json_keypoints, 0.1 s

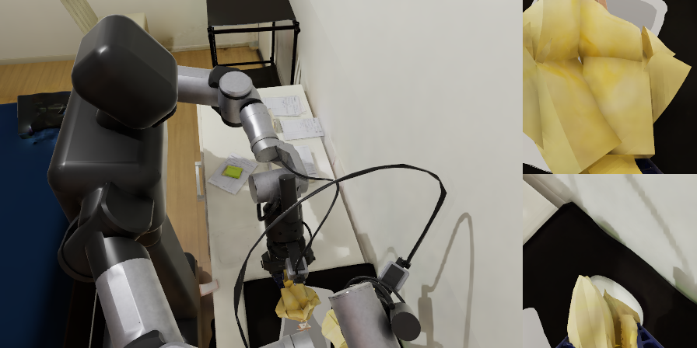R 490 -365 121, 41 37 -83, 67 -74 0, 34. L 331 -280 47, 2 -60 -80, -100 -2 0, 28. Camera 222 -541 879, 9 60 -80, 99 -15 0
{"right": {"points": [440.8, -409.9, 220.9, 472.3, -345.4, 121.1, 508.3, -385.1, 121.2]}, "left": {"points": [329.3, -207.7, 142.2, 307.3, -280.8, 46.6, 354.9, -279.6, 46.6]}}

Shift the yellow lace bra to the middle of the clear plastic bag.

{"right": {"points": [441.4, -414.6, 228.0, 484.8, -362.5, 128.5, 498.3, -377.4, 128.6]}, "left": {"points": [339.7, -208.8, 142.9, 331.0, -281.7, 47.4, 351.0, -281.1, 47.2]}}
